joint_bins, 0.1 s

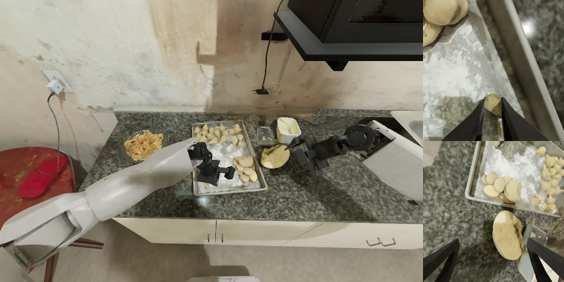R joints -15 -62 24 117 6 -11 69, 491 -231 173, 20 49 -85, 89 26 36, 89. L joints 44 41 -68 -99 -9 29 71, 487 45 23, -11 -33 -94, -94 34 -1, 21. Torso joints -81. Base. Head 0 50. Camera 163 62 691, 64 0 -77, -1 -100 -1

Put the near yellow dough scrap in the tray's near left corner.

128 128 128 128 128 128 128 252 128 128 128 128 128 128 128 98 128 128 128 128 128 128
